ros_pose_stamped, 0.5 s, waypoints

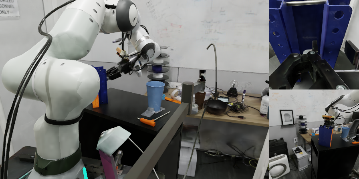R 579 143 120, -52 74 -43, 82 57 -1, 49. Camera -419 -347 455, 90 28 -34, 30 -95 0
pose: {position: {x: 0.5793, y: 0.1428, z: 0.1197}, orientation: {x: -0.396, y: -0.746, z: -0.244, w: 0.476}}
gripper: {position: 0.0485}

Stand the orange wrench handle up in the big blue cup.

pose: {position: {x: 0.5983, y: 0.0997, z: 0.1336}, orientation: {x: -0.385, y: -0.770, z: -0.240, w: 0.448}}
gripper: {position: 0.0363}
